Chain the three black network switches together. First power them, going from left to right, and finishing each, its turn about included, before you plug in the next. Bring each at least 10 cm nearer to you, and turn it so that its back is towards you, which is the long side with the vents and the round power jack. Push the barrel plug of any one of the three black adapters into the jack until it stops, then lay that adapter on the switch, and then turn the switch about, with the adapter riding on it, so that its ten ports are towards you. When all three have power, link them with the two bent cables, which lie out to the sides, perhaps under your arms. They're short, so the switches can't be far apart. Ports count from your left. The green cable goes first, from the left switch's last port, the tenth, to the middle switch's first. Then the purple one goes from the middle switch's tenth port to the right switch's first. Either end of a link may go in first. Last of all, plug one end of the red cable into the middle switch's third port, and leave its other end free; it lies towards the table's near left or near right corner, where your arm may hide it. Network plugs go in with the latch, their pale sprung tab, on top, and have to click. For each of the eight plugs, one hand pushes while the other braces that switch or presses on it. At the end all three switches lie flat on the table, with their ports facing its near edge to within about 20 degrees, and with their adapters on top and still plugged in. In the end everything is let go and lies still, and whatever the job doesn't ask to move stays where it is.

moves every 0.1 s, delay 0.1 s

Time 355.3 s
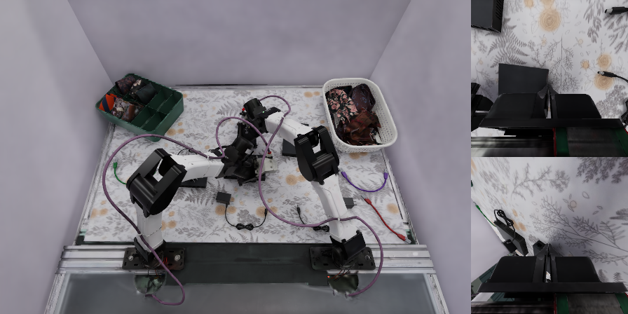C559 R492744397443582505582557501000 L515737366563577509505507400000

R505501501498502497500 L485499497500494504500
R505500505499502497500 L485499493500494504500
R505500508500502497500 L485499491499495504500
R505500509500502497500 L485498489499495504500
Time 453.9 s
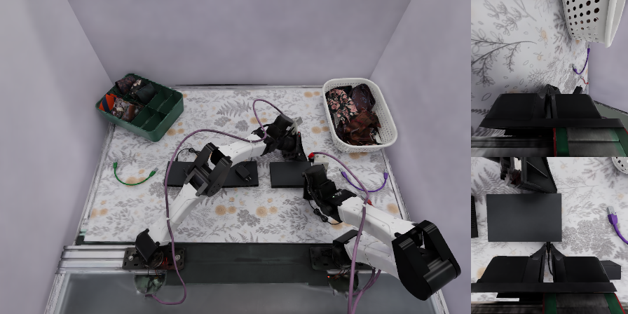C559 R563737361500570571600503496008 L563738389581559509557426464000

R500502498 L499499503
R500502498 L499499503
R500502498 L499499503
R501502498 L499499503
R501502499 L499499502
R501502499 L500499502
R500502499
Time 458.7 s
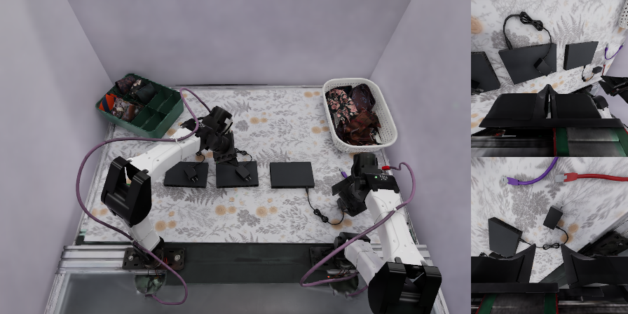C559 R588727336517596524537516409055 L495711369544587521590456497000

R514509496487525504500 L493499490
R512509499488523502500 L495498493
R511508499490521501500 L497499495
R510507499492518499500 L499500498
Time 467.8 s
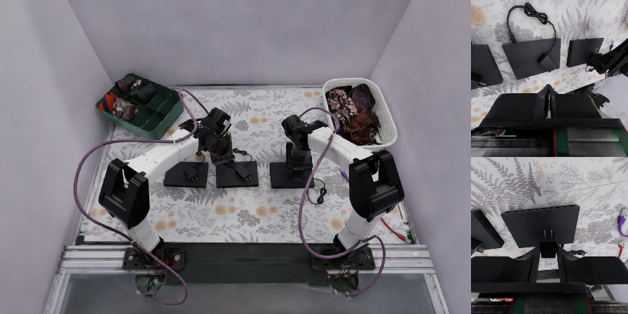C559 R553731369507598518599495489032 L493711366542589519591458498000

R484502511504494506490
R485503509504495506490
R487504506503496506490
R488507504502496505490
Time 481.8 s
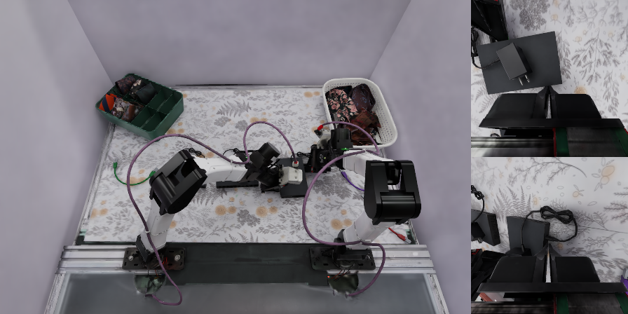C559 R562742380459580544591541511000 L536737356566575494487503401000

R496501499 L502499503
R497501499 L501499503
R497501498 L501499503
R498501498 L501500502
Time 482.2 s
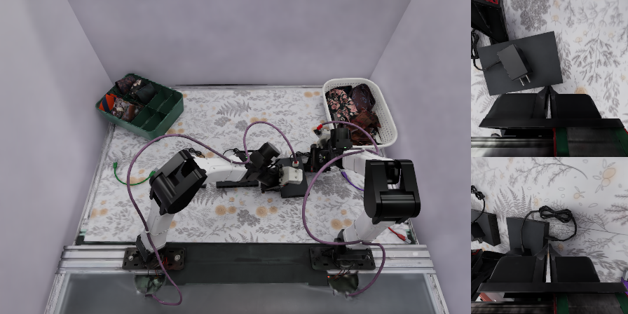C559 R561742381458580544591541512000 L537737356567574494488503401000

R498501498 L501500502
R498501498 L501500502
R498501498 L501500502
R498501497
R498501497
R498501497
R501499500495498498500 L494503512502498503500
R504497503491497495500 L488507524503496506500
R500495501489496496500 L494504528505496504500
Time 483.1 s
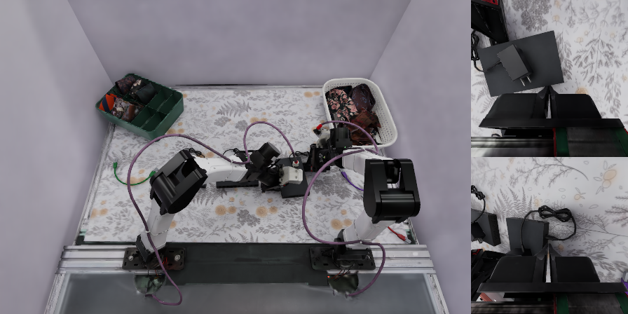C559 R561742382458581541591540513000 L537737357567574496488505401000

R497495495489497498500 L499501526506497502500
R492494490490498501500 L502501514505498501500
R487495489490499503500 L507501504504499500500
R483496494488499504500 L509501498504499500500
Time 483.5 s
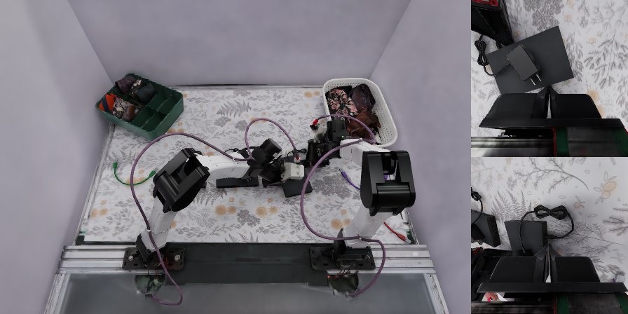C559 R561741383460585535592538513000 L538737362566575499490508401000

R481497499486499504500 L509501496505497500500
R478497500483499505500 L515500494506497500500
R477498498481500505500 L519499493506496500500
R477498494480501505500 L520499494505495500500
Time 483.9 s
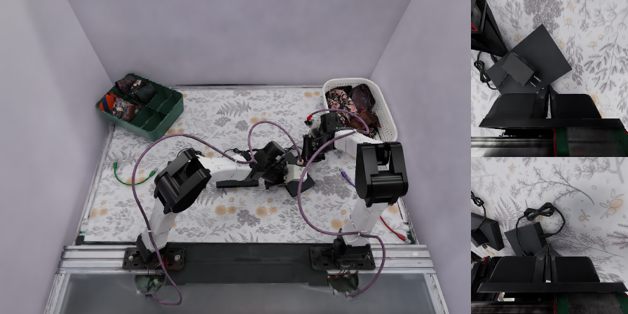C559 R556742388459587528591539513000 L542736360566575503491513401000

R478497491480501504500 L518500496505494501500
R479497489480502503500 L515502499504493503500
R479496487480502503500 L512504500503492505500
R480496486482503502500 L511505502502492505500
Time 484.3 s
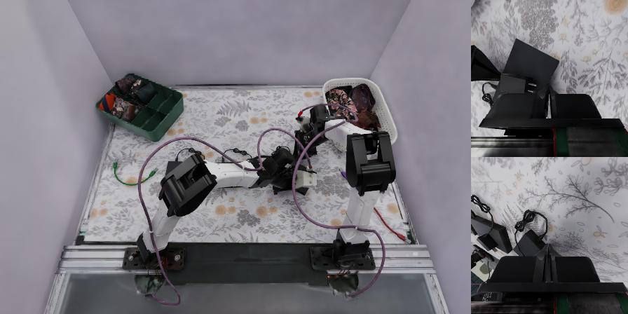C559 R549743390457589516590542509000 L549736357566575508492517402000

R482496486483504501500 L510506503502492506500
R484495486485504500500 L509506504501493506500
R486495488487504500500 L509506504500493507500
R488494488489504500500 L507507503500494507500
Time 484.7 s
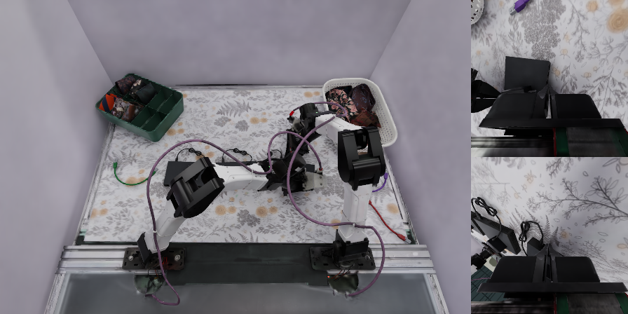C559 R542743390456589508590544506000 L556736357566574512495520402000

R489494487490504500500 L505507504500494508500
R495494490492504500500 L497505501499495507500
R501495493494504499500 L490504500498496507500
R505494501497504499500 L483504493496497507500
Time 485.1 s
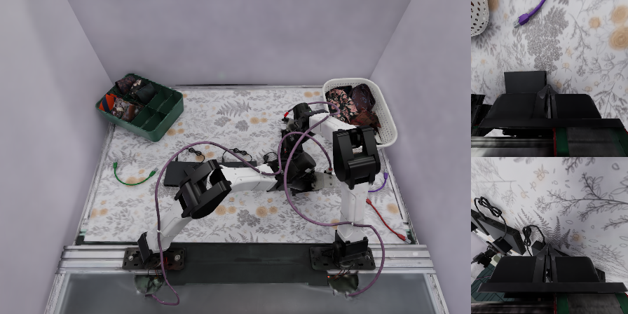C559 R538743388455589504590544503000 L562736358566574515497522403000

R507494507499504499500 L482504488495498507500
R507494511500504499500 L482504484495499507500
R507494513501504499500 L482503482495499507500
R508493514502504499500 L482502480495500507500
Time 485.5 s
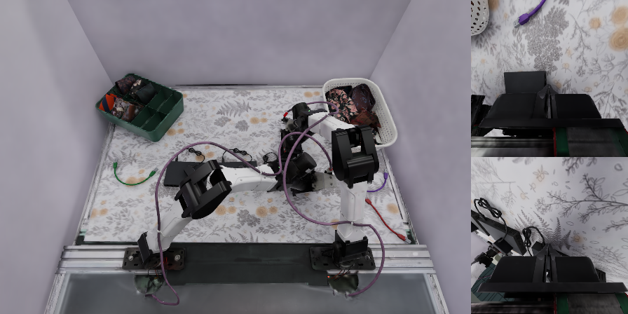C559 R538744389456590503590544503000 L562736357565574515497522402000

R508492512502504499500 L482501483495499507500
R510493507501504499500 L483499488496499506500
R511495503500504499500 L484498493496498505500
R512496500500504498500 L485498496497498504500
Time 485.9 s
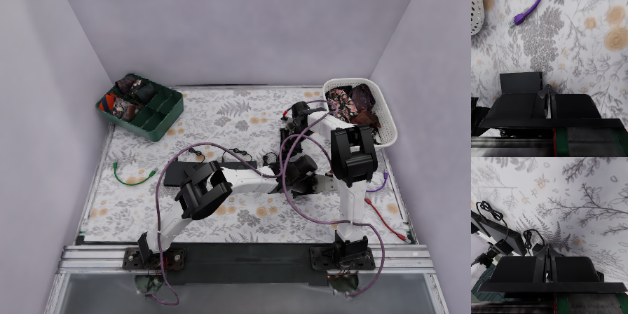C559 R538744390456589504590544503000 L562736355565575514497522402000

R511496500500504498500 L485498495497498504500
R510496499500504498500 L485498495497498505500
R511496500500504498500 L485498495497498505500
R511496500499504498500 L485498495497498505500
R511496500500504498500 L485498495497498505500
R511496500500504498500 L485498495497498505500
R509496499500503498500 L485498495497499504500
R509496499500503498500 L486498496497499504500
R508496499 L490498497498499503500
R507496500 L496498499
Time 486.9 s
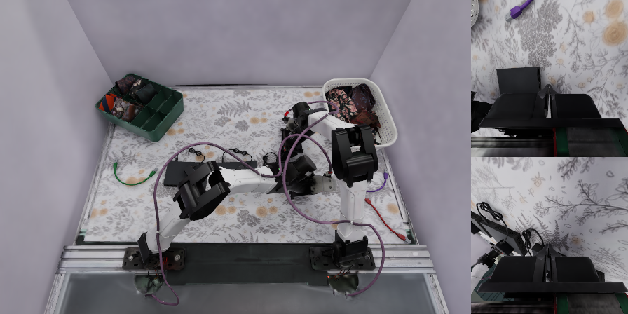C559 R539744389456590504590544499000 L559736354562577513497519402000

R504496501
R502496501
R500496501 L502499501
R499496501 L502499501
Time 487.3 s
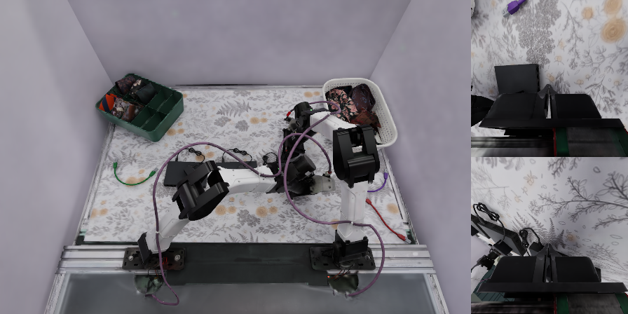C559 R540744389458591504591542499000 L558736354561578513497518402000

R498497501 L502499501
R498498501 L502499502
R498498501 L502499501
R498499501 L502499501
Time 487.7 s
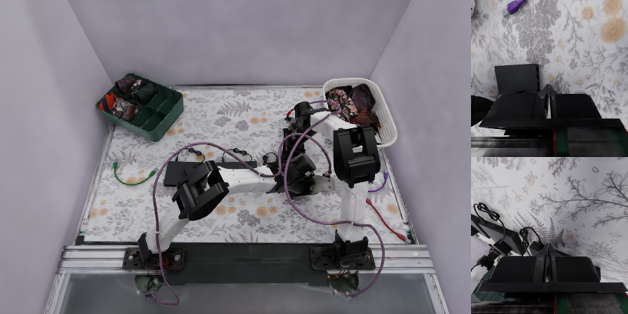C559 R540743389458591504591542499000 L558736354561578513497518402000

R498499501 L502499501
R498499501 L502499501
R498499501 L502499501
R498499501 L502499501
R498499501
R498499501
R499499501
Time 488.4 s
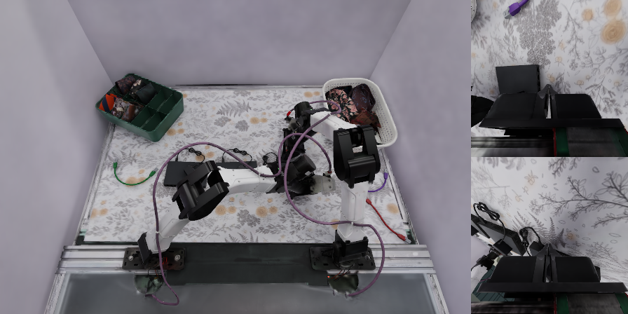C559 R540743389458591504591542499000 L558736354561578513497519402000

R501495503 L496497498500500500530
R505492505 L492493495500500500530
R508484509 L485486491500500500526
R511476513 L479479488
R509469511 L481469491
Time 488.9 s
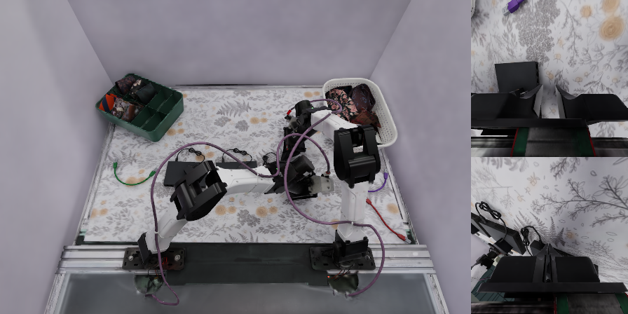C559 R542740392458590506591542500000 L555734352561578513497519402030

R506467505 L485463493
R489473497496500501500 L476469498499497501500
R473476494496499502500 L463479500497494504500
R464480494497499503500 L456486502496492505500
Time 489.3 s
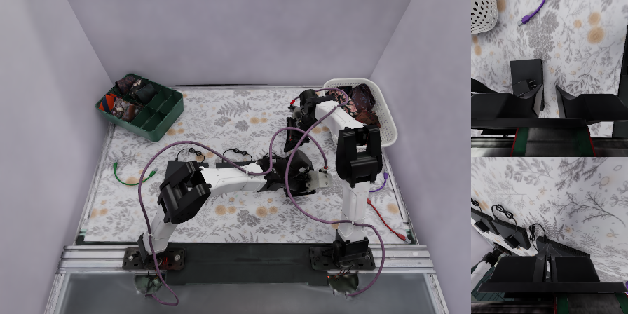C559 R542731395457590507590543501000 L552721351565575515499521402030

R455486494497499503500 L448496506495490506500
R452492494496499504500 L445502510495488506500
R453496497496500504500 L442508509494488506500
R466502499495502503500 L456510506495490505500
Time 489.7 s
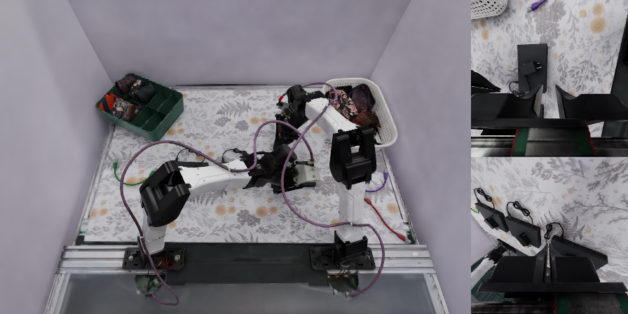C559 R528725393454589506589545506000 L538717354561576519508519402030

R466509499494502503500 L458509505495491504500
R464515499493502502500 L458508506496491503500
R457518500493501502500 L450510506495489503500
R463517500494501502500 L460507507496491502500
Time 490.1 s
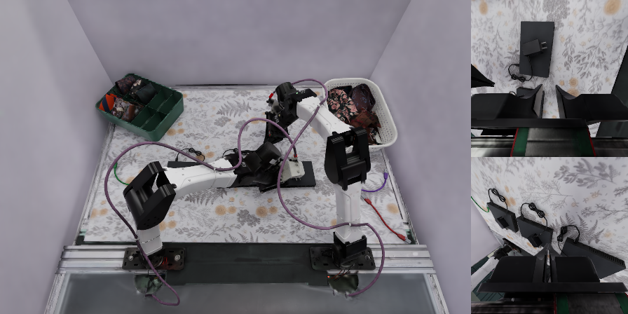C559 R518723393452587506587548507000 L525718355558579522516516403030

R461516499495501502500 L462504508497491501500
R462515501495502503500 L461505507497491501500
R455514504496502503500 L452509506496490502500
R463516505496502503500 L461508505496492501500
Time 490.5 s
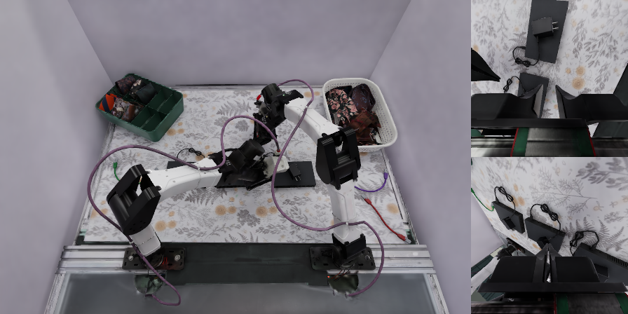C559 R508723392450586504586550508000 L513718358556579527525515404030

R461520503496501503500 L463506505496492500500
R461523502496501503500 L462508504495492500500
R455525505497501503500 L455511503494491501500
R463524505497501503500 L464510502495493501500
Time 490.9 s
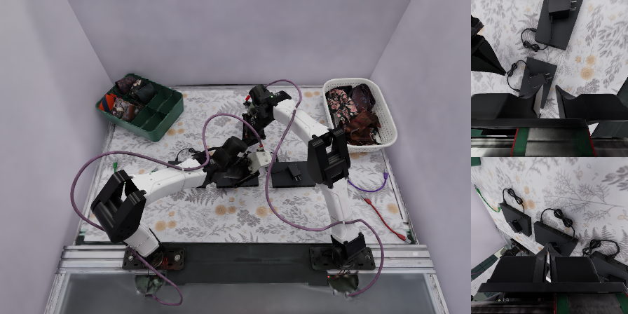C559 R497724392447585502585552509000 L501717362553578532535515407030

R469527503497501502500 L464508501495493500500
R479530504497502502500 L462511499494494500500
R481532506498502502500 L453513501494492500500
R484530507498502501500 L463511500494494501500
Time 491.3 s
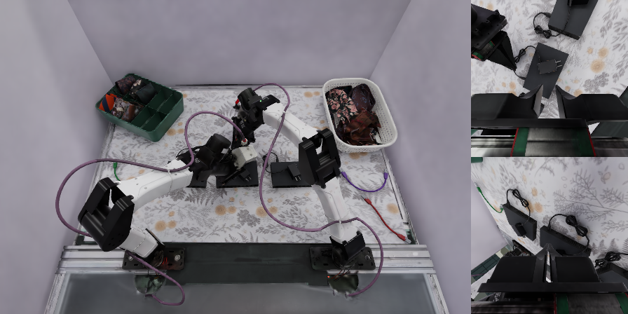C559 R490728391446584501584554510000 L490716365551577537544513411030

R488528506497502501500 L465511498495496501500
R491524503497502500500 L464512497494497501500
R491519503 L455515498493495501500
R492517503 L462513497494496501500
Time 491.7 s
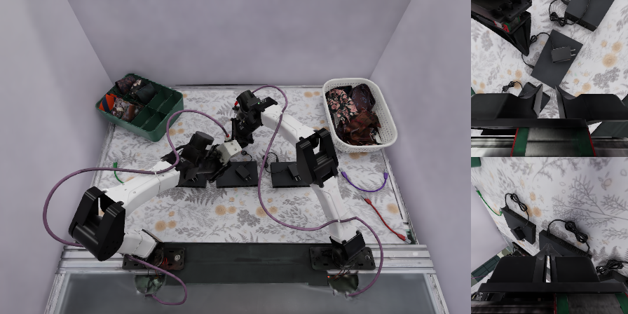C559 R489730392446584501584554509000 L478716368549577542553512416030

R492517502 L465512496494497500500
R494516502 L465513495494497500500
R496512501 L457514496493495499500
R498504501 L465514495493496500500
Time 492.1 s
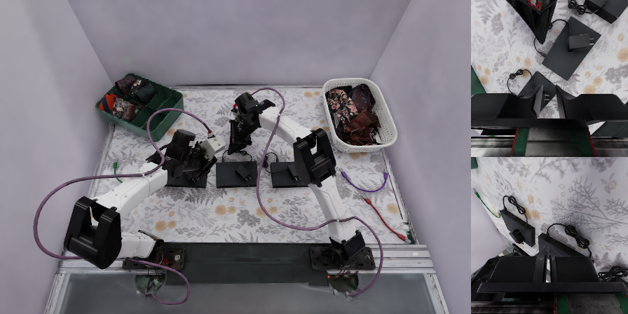C559 R488735392446584500584554506000 L466716371546576546560512421030

R499497502 L467513494493498499500
R499495502 L468514494493498498500
R500496501 L460514495493496498500
R500497500 L468514494493497498500
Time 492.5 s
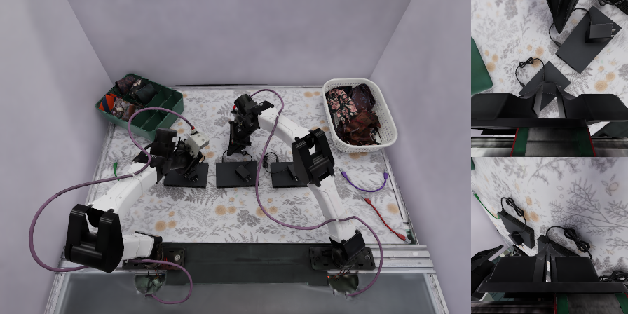C559 R487735393445584500584554506000 L453716373542575550568510427030

R501498499 L471513493494499497500
R501498499 L471512493494499496500
R501498499 L463512495494497496500
R501498499 L472513494494498496500
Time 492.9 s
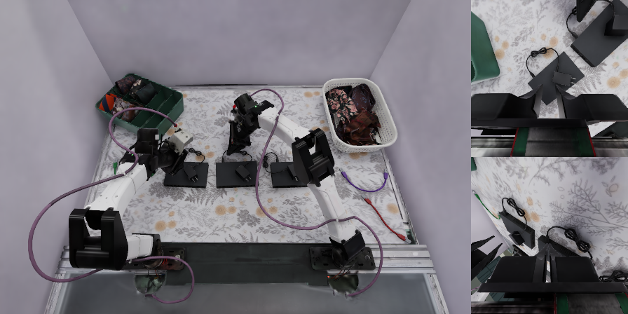C559 R487735393445584500584554506000 L441716375539575554574510433030

R501499499 L474513495494499495500
L474513497494499494500
L465514500494496493500
L474511500494498494500
